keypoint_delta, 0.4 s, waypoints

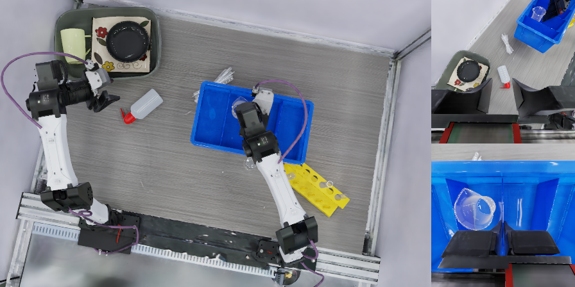R 121 1356 228, 8 84 54, 98 3 -19, 2. L -285 1233 308, 80 49 34, 40 -2 -92, 48. Camera 1526, 1 99 12, 100 -1 0

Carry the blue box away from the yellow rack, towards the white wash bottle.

R360492425505502497497501500 L500500500502500496498500504
